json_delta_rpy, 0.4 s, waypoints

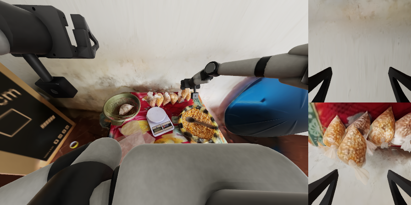R 599 -193 186, 55 6 -83, -10 99 1, 78. L 319 251 522, 95 1 -33, -1 100 1, 89. Base. Camera 62 60 575, 70 -1 -72, -1 -100 1

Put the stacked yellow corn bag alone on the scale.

{"right": {"position": {"x": 4.4, "y": -28.8, "z": -8.1}, "rotation": {"roll": -0.9, "pitch": -1.4, "yaw": 0.5}, "grip": 0.88}, "left": {"position": {"x": 0.0, "y": 0.0, "z": -0.1}, "rotation": {"roll": 0.1, "pitch": 0.0, "yaw": 0.1}}}
